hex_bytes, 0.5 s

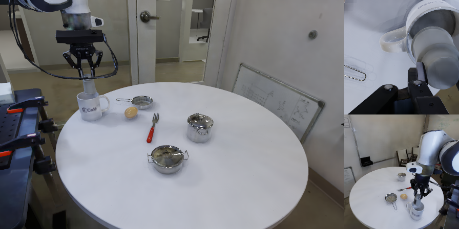R -304 288 735, 1 100 2, -96 1 -29, 31. Camera 464, 3 52 86, 100 -5 0

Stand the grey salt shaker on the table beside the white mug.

8028087F8800800800FFF
